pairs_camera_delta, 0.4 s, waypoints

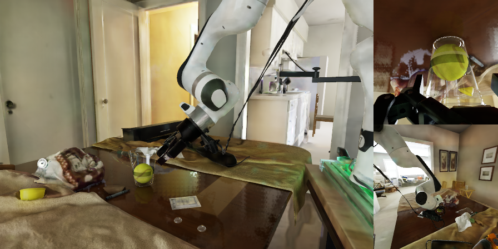R -96 115 790, -74 68 -2, 17 16 -97, 89. Camera 321, -1 -99 -16

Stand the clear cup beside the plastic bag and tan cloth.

position x=-44 y=+25 z=-4 rotation rx=+0.1 ry=+0.2 rz=-0.7
